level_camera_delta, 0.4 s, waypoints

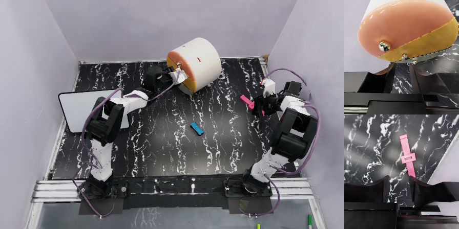R 420 886 552, -30 76 57, 90 3 43, 58. L -1 806 701, 64 28 72, 46 61 -65, 43. Camera 955, -1 86 51, 100 1 0

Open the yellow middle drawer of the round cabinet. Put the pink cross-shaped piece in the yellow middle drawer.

R519503499498503498501 L500500500500500500501
